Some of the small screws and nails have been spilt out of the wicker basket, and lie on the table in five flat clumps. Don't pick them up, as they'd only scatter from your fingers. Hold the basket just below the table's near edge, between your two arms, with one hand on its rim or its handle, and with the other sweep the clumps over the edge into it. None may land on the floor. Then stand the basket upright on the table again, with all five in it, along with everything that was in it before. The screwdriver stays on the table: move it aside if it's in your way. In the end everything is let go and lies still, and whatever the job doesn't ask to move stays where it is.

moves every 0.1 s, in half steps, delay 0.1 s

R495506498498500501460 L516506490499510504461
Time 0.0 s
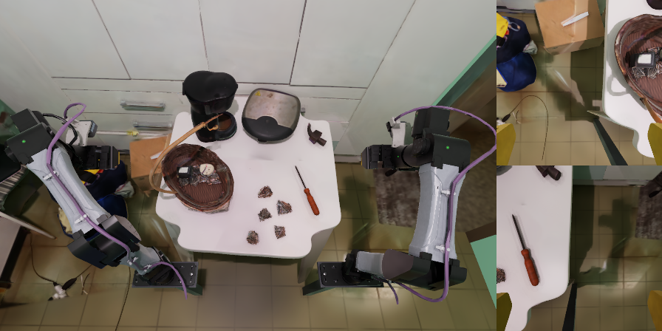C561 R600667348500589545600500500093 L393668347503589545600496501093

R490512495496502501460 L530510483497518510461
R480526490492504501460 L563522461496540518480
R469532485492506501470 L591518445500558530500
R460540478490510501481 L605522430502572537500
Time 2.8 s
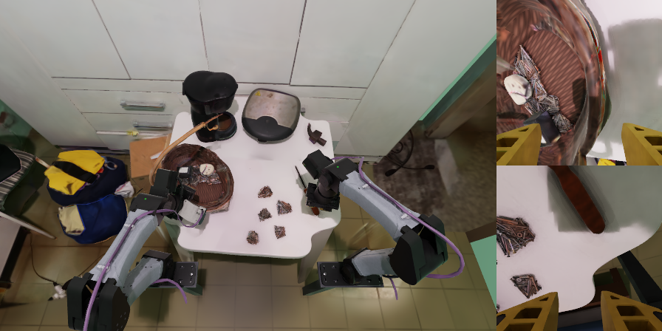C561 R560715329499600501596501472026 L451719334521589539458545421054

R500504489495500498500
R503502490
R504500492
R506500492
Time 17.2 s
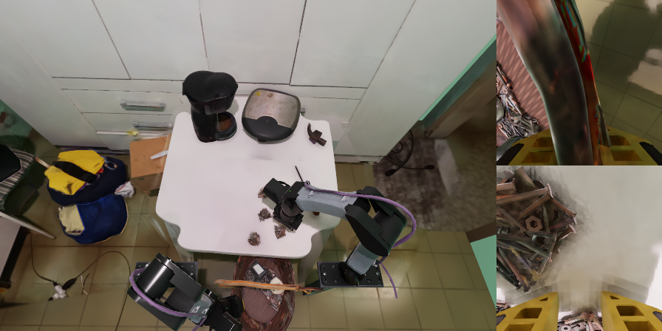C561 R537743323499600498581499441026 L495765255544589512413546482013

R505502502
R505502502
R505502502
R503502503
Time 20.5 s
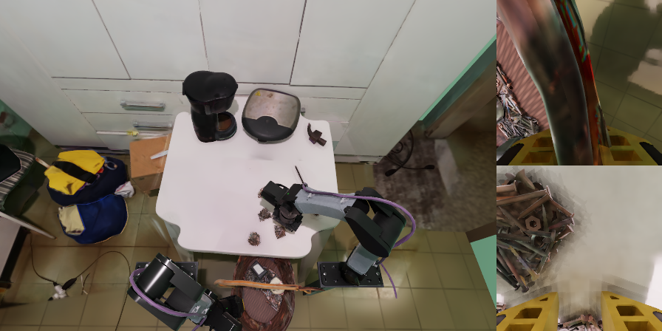C561 R537743323503600503581499442025 L495765255544589512413546482013

R440496409488492508500
R438496401486492509500
R438496397484492508500
R441496398484492508500
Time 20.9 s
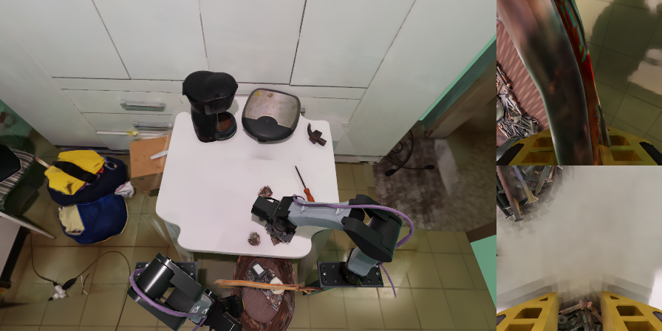C561 R529743312503600506586500448025 L495765255544589512413546482013

R442496400483494506500
R440496396483496506500
R451476413483500506500
R464458432481502507500
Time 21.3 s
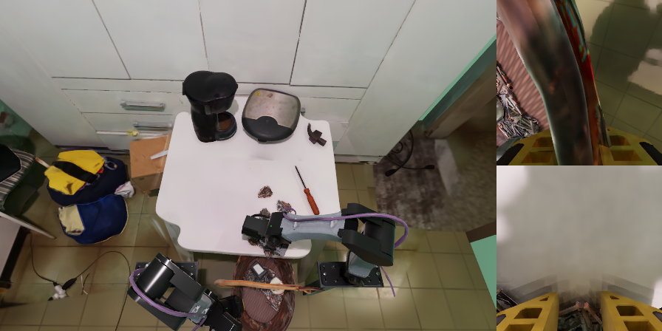C561 R523743302503600507588501453025 L495765255544589512413546482013

R458442477482502504500
R449430512484500503500
R449438518486478503500
R469456513486456496500
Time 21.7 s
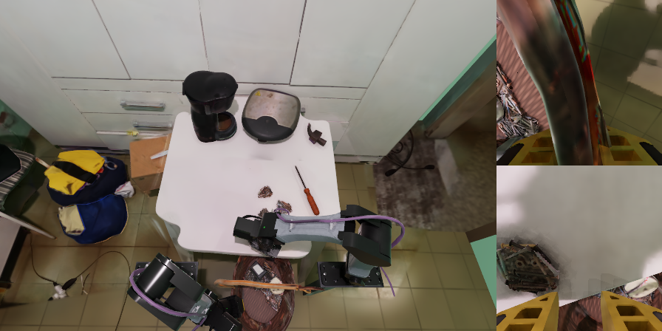C561 R514736304498600505588505453025 L494765255544589512413545482013

R488474496485434493500
R490478489485422493500
R488478489485418495500
R483476489487416498500
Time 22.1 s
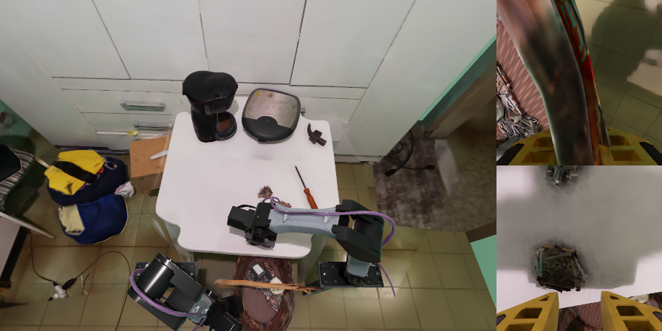C561 R512735307501600504598500482025 L494765255544589512413545482013

R480476490487414498500
R480476490487414498500
R478476493487412500500
R478476493487412500500
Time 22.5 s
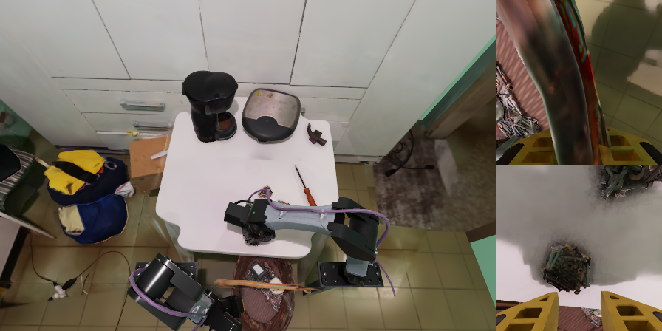C561 R510734309502600504598497521025 L494765255544589512413545482013

R480476492487416500500
R478476493487420500500
R483478487487442500500
R485480482486462503500
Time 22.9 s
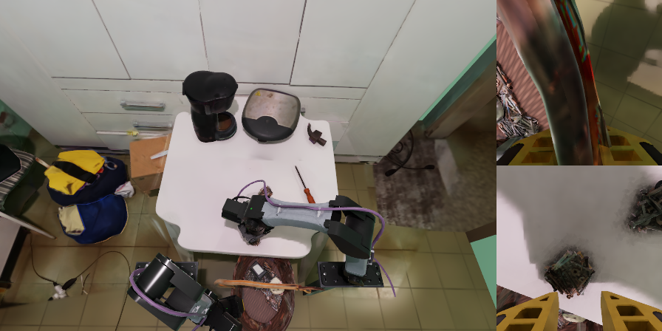C561 R509733311503600504586496551025 L494765255544589512413545482013

R488480479486480503500
R488482479487488505500
R488482479487492505500
R486482477487494505500
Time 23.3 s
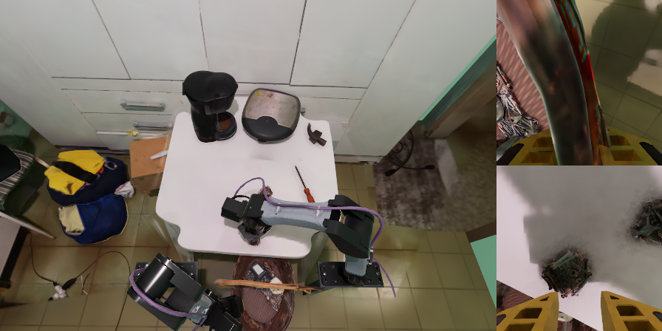C561 R509733311503600503580495560025 L494765255544589512413545482013

R487482481489496504500
R492488484492498503500
R498496488
R501500491
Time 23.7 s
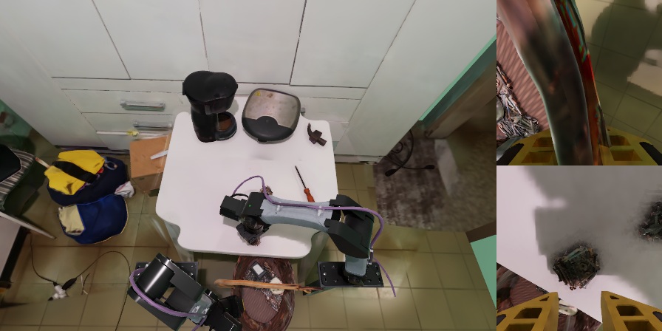C561 R507731310502600499579499561025 L494765255544589512413545482013

hold
hold
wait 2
R482518521500510500500
R466536542500520500500
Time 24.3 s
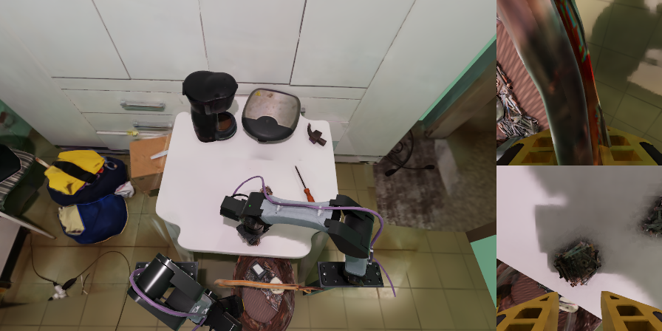C561 R507731309502600498579500561025 L494765255544589512413545482013

R461550552501518502500
R465552552503514501500
R472540542504510505500
R469530532505506509500
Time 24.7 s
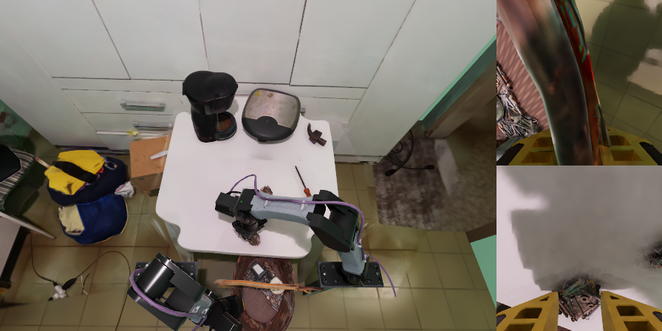C561 R504739315506600496582497556025 L494765255544589512413545482013

R476522523505504509500
R481520519505504509500
R485516518505504507500
R490516514504504505500
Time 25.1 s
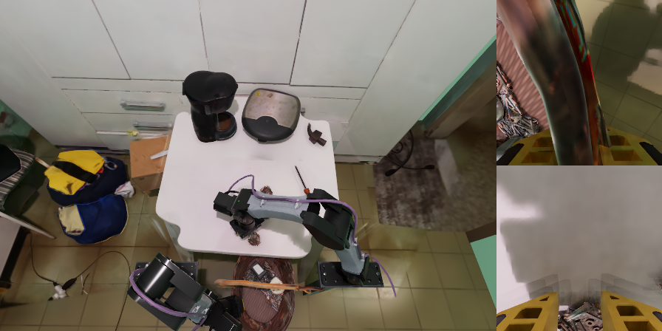C561 R502741316503600497583499556025 L494765255544589512413545482013

R497514510503504503500
R500512506
R506510498
R510508492
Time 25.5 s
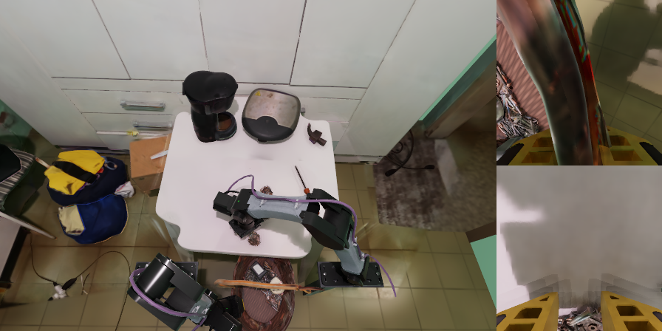C561 R501742316503600498583499556025 L494765255544589512413545482013

R517502481501508504500
R517492475504512505500
R527492457504514505500
R529494443504516505500
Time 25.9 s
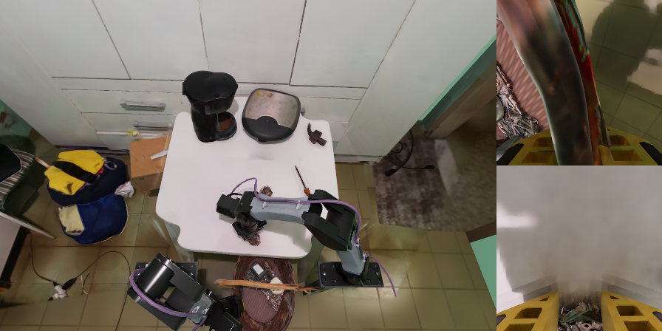C561 R506743313504600497584498554025 L494765255544589512413545482013

R531496436504516505500
R528496435505518507500
R527496438505516507500
R528498435503514508500
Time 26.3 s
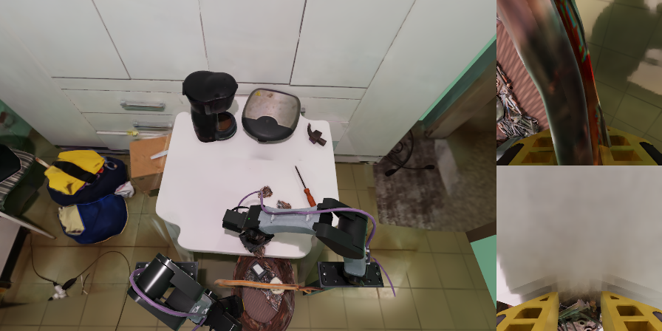C561 R512743302505600498587497550025 L495765255544589512413545482013

R518480454503512508500
R509460471503510508500
R501446521503510508500
R507438555502508506500
